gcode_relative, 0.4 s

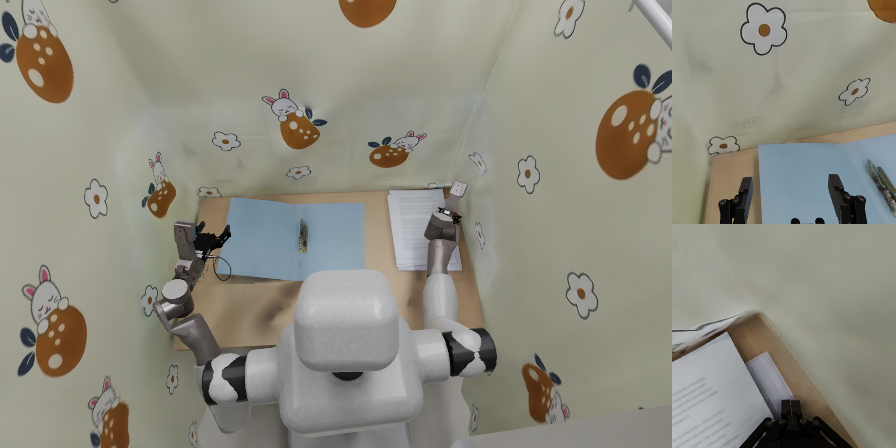R 583 -463 16, 61 -46 -64, -60 -80 0, 0. L 466 338 261, 93 -24 -28, -26 -97 -3, 70. Camera -147 18 1212, 52 -3 -85, -11 -99 -3

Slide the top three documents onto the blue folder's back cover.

T1 G91 G1 X2.2 Y11.8 Z0.0 A-0.1 B0.1 C4.0 S0.0
